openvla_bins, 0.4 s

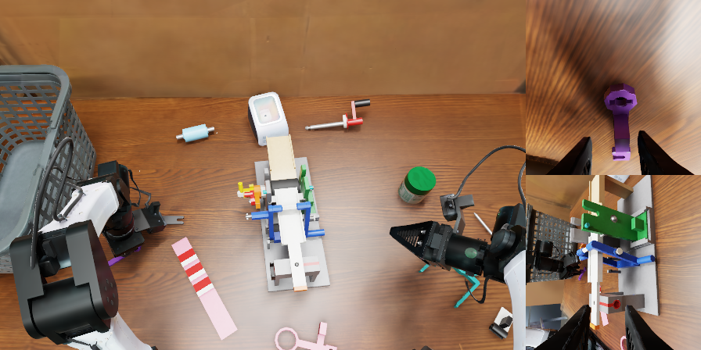R 259 114 694, -75 -18 63, 54 37 75, 27. L -329 170 861, -24 58 78, 58 73 -37, 33. Camera 866, -1 -48 -88

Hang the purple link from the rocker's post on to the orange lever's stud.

128 128 128 128 128 128 70 128 128 128 128 127 129 87
